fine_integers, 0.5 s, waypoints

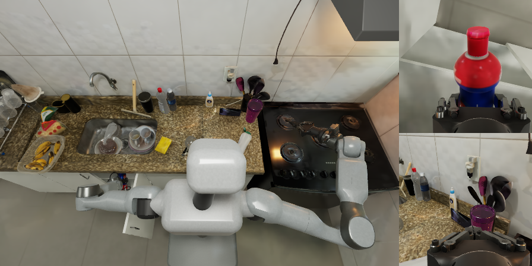R 448 -471 346, 69 59 -42, 64 -76 0, 0. L 297 626 -273, 39 17 -91, -30 95 4, 57. Camera -162 -4 1275, 50 2 -87, 2 -100 -1
44837,-47116,34649,-22318,-8130,-14202,0,29702,62607,-27284,-3997,26842,1509,5708

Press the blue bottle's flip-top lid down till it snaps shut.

44853,-47077,34637,-22331,-8111,-14244,0,33679,54278,-34848,1858,27243,-301,1655
